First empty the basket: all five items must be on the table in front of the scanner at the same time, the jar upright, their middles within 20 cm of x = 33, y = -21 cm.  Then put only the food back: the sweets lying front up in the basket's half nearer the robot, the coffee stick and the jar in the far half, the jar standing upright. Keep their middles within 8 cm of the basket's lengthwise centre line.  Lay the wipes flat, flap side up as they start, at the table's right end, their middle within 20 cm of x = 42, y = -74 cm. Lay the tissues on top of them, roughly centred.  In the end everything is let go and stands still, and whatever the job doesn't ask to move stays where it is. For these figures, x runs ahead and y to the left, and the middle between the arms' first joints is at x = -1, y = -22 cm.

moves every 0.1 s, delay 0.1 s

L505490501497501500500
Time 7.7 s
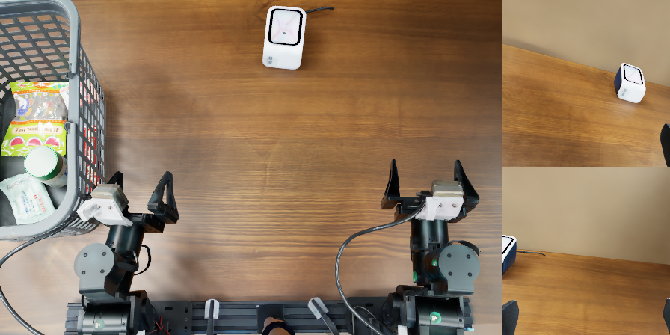C573 R574674307508502600598480492102 L447680301517509598595470487102

L510480501494502500500
L515459504491503500500
L516438508492502500500
L513429514490500500500
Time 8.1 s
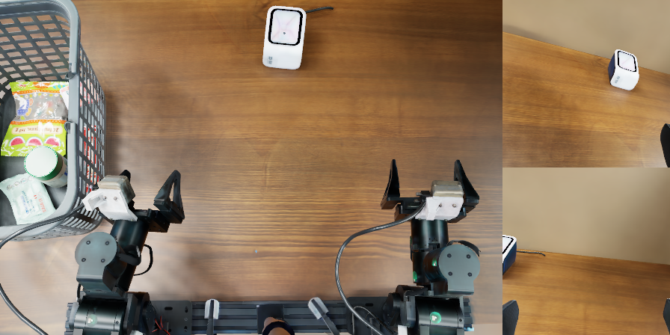C573 R574674307508502600598480492102 L452675302522521595594470485102

L510429517489498500500
L500430520489494500500
L493432520490492500500
L480438520489489500500
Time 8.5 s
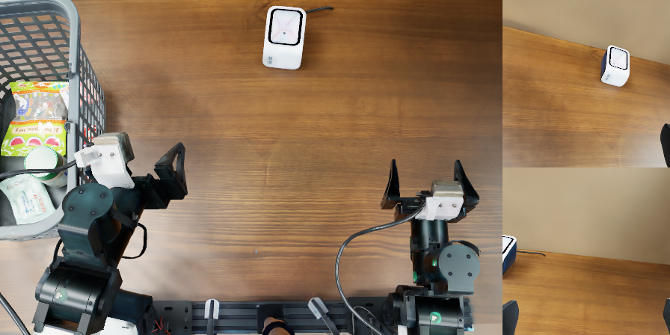C573 R574674307508502600598480492102 L455655307522539589595470490102

L471443520489488500500
L461456517489487500500
L460467514490489500500
L466476510492492500500
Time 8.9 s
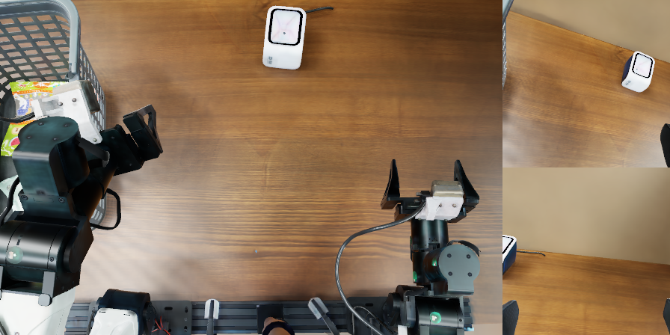C573 R574674307508502600598480492102 L445641312508556582595472510102

L467482508493495500494
L464488507492495500494
L463489506492495501500
L463492507492496501500
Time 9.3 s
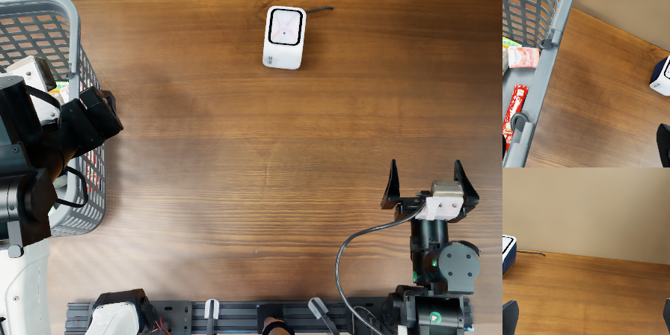C573 R574674307508502600598480492102 L430640314497570572593475528096

L462496506492496500500
L460498505492496500500
L473495504495499500500
L473498504495499500500
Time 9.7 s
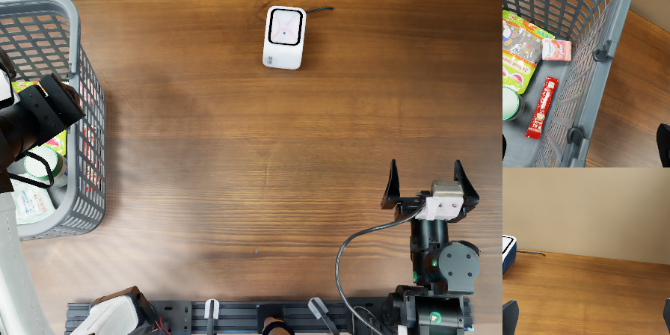C573 R574674307508502600598480492102 L418641315493578562590478537096

L469502502493498500500
L461506502491497499500
L472504503494499499500
L474509503494500499500
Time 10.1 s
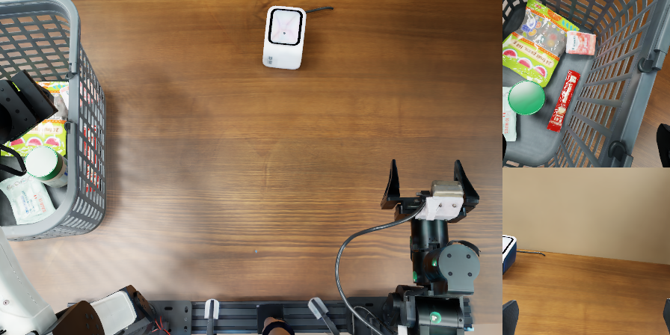C573 R574674307508502600598480492102 L407645315492585552588482544096

L475513501492500499500
L469519500489498498500
L471527501487498497500
L472531500486499498500
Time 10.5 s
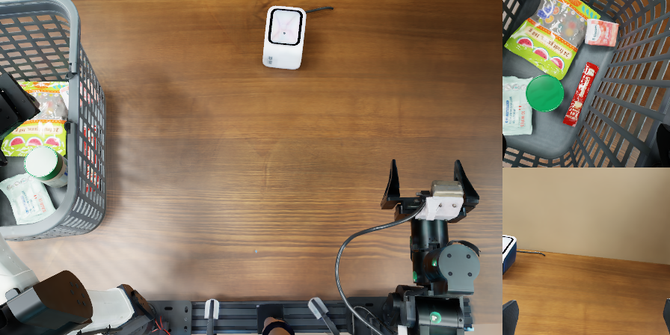C573 R574674307508502600598480492102 L399652315494591541586484548096

L476529500487499499500
L480530500486499499500
L483533499485499499500
L485531499486500499500
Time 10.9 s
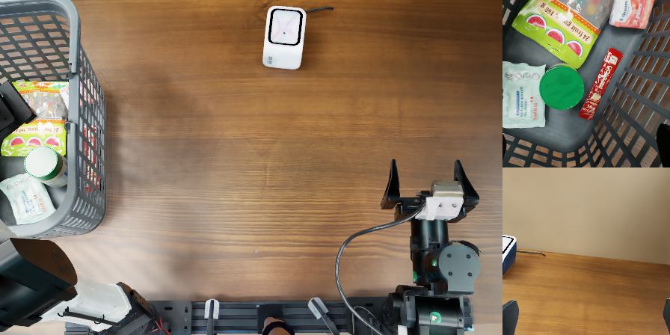C573 R574674307508502600598480492102 L394664315498597525585488551096

L488533499487500499500
L491532499488500499500
L493531499488500498500
L495524499491500499500
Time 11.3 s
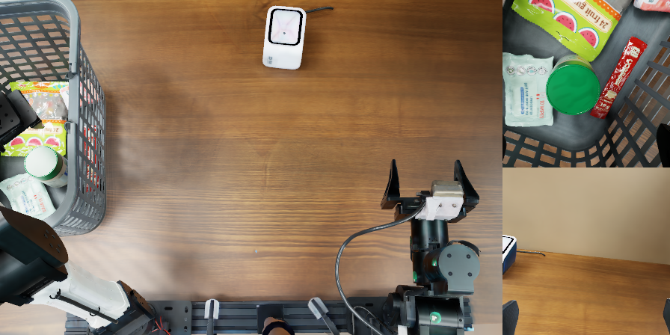C573 R574674307508502600598480492102 L391675315501600510585494553096

L497522498493500499500
L498519498495500500500
L498519499496500500500
L499519500496500499500
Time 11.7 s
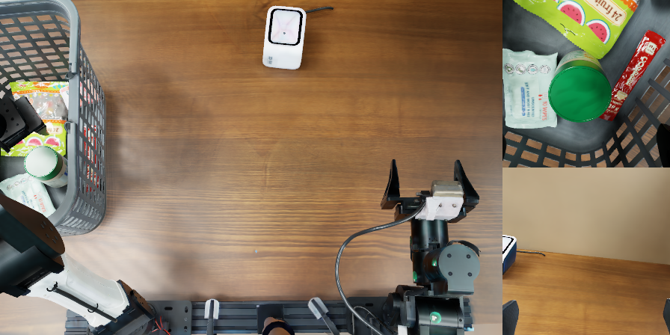C573 R574674307508502600598480492102 L390680314502600505585496553096

L499517500496500499500
L499516501497500499500
L500515501
L500515500
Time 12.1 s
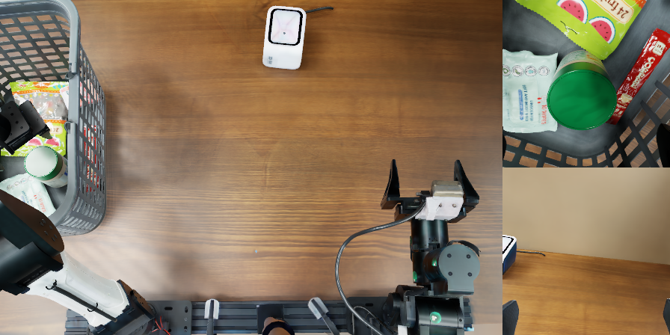C573 R574674307508502600598480492102 L390684314502600503585496553096

L500514500
L500511500
L499507500
L499505501
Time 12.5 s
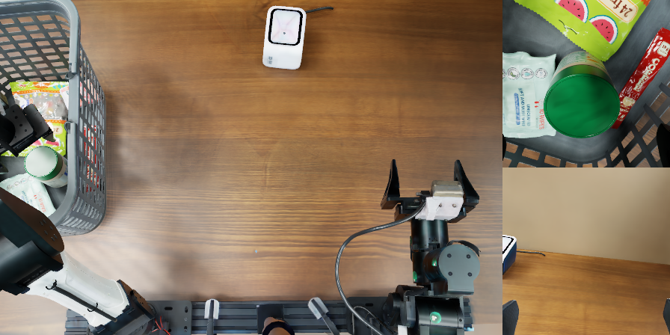C573 R574674307508502600598480492102 L390687314503600502585496553096

L499505501
L499505501
L499505501
L500504500
L500504500
L500502500
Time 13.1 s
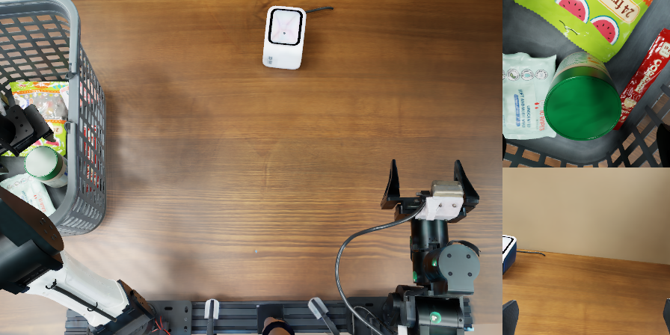C573 R574674307508502600598480492102 L390687314503600502585497553096

hold
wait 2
L504508497
L507515494
L507521493
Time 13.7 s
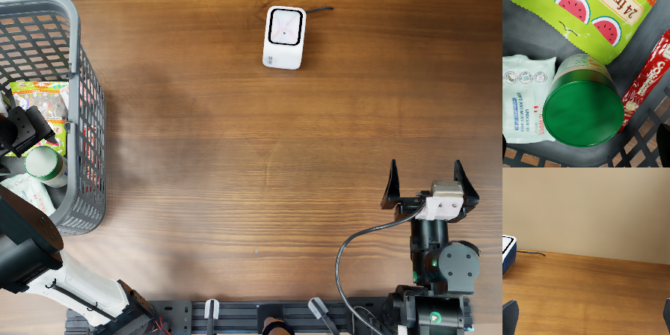C573 R574674307508502600598480492102 L390691314503600501585497553096

L504518496
L502507499
L501505499
L500504500502499502500
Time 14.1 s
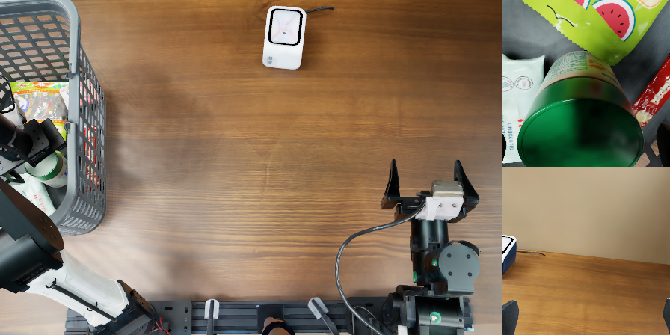C573 R574674307508502600598480492102 L392700312504600499585497553096

L500505500
L500504500
L500503500
L501503500
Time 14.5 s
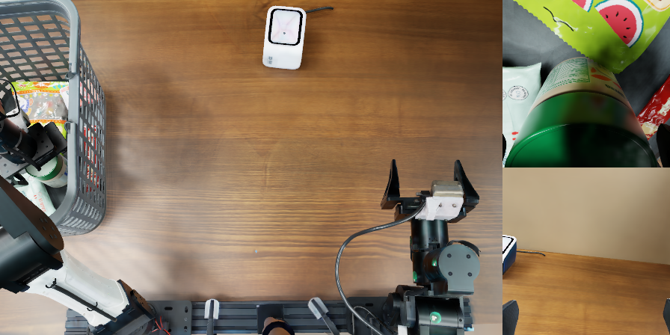C573 R574674307508502600598480492102 L392704312504600499585497553096

L500503500
L500503500
L500502500
L500501500
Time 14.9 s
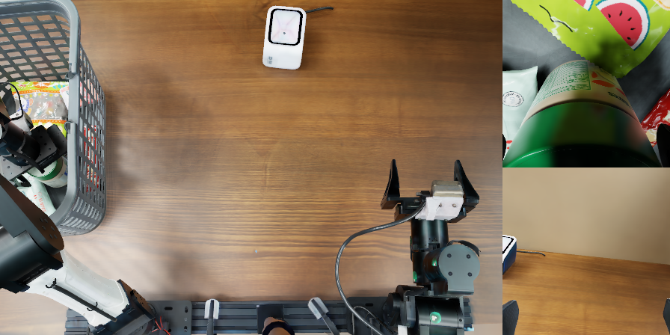C573 R574674307508502600598480492102 L392706312503600500585497553096

L500501501
L500500500501500501495
L500499500501500501495
L500498500500500500491
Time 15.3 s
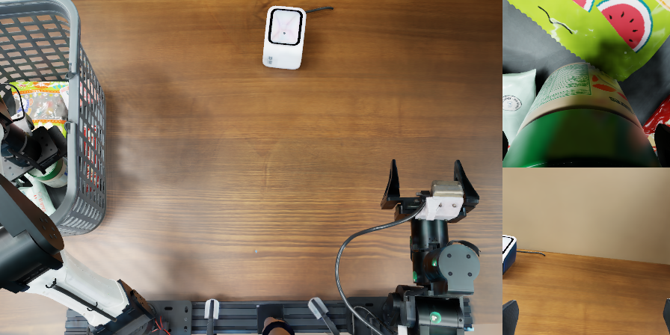C573 R574674307508502600598480492102 L392707312503600500585498553093

L500496501501500501491
L500496501501500501491
L500496501501500501491
L499496501501500501491
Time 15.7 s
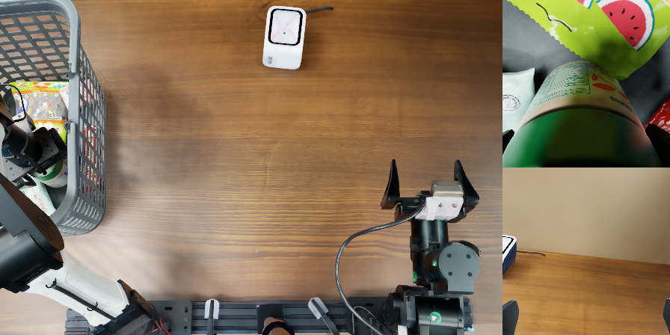C573 R574674307508502600598480492102 L392707312503600500585498553079

L499496501501500500491
L499496501501500500491
L499496501501500500491
L499497501501500501491
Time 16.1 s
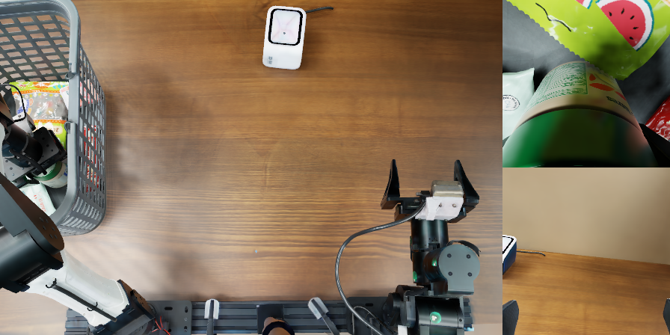C573 R574674307508502600598480492102 L392707312503600500585498553068

L499497501501500501495
L499497501501500500495
L499497501501500500495
L499497501501500501506
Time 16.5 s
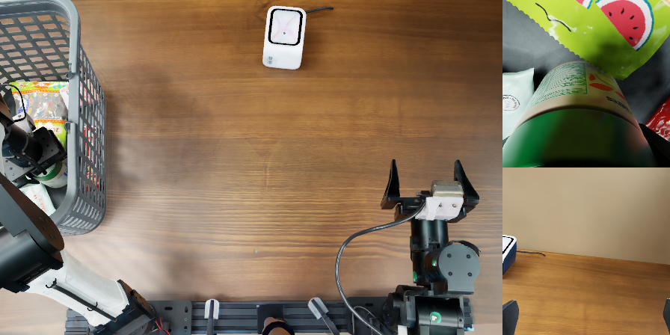C573 R574674307508502600598480492102 L392707312503600500585498553067

L499497501
L499497501
L499497501
L499497501
L499497501
L499498501
hold
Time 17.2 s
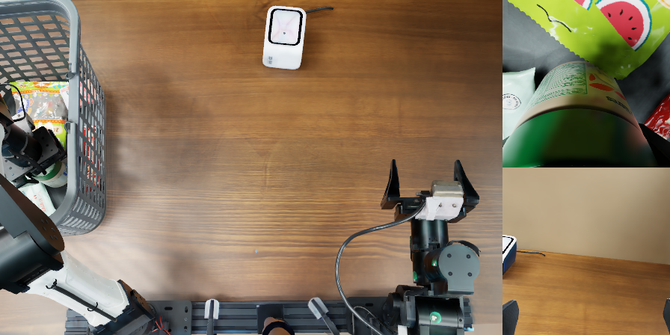C573 R574674307508502600598480492102 L392707312502600500585498553067

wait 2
L500487501
L500475501
L499456504
L498443506504500502500
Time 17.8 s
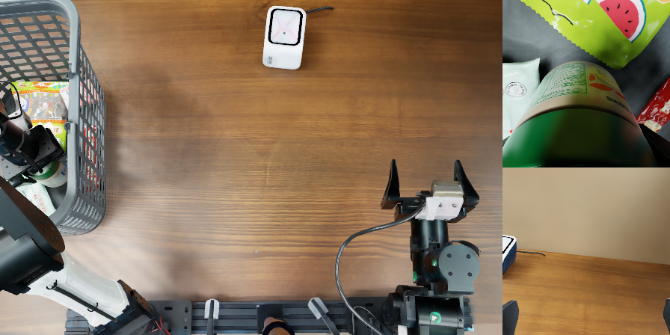C573 R574674307508502600598480492102 L392700311504600498585498553067

L500434510509502505500
L503431511513503507500
L508430511516505508500
L511431510516505508500
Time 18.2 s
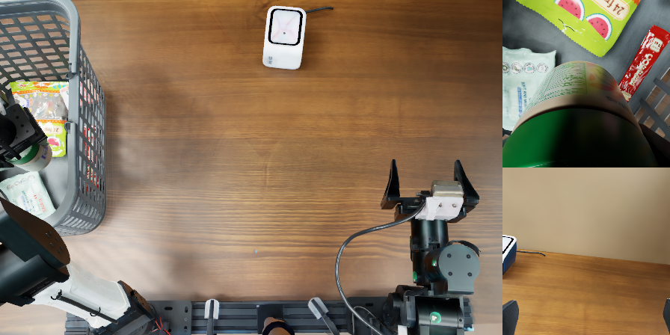C573 R574674307508502600598480492102 L392679313497600508586498551067

L514433511517506508500
L516434513518507509500
L521436515518508508500
L525437516518509508500
